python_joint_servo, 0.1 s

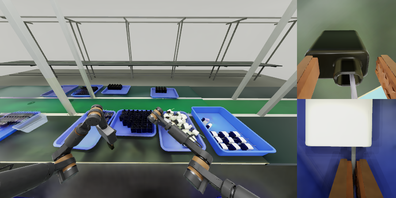R joints 154 -120 53 46 -5 -103 -102, 593 -129 18, 32 -22 -92, -56 -83 0, 2. L joints -128 -88 140 -119 -37 134 -36, 416 258 72, 0 0 -100, -58 -82 0, 36. Base. Camera 96 0 613, 85 0 -53, 1 -100 0
right.servo_j([2.686, -2.095, 0.918, 0.804, -0.081, -1.789, -1.788])
right.gripper.move(0.002)
left.servo_j([-2.239, -1.530, 2.436, -2.083, -0.643, 2.342, -0.631])
left.gripper.move(0.036)
base.move(0.000, 0.000, 0.000)

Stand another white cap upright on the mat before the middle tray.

right.gripper.move(0.000)
left.servo_j([-2.239, -1.530, 2.436, -2.084, -0.643, 2.342, -0.631])
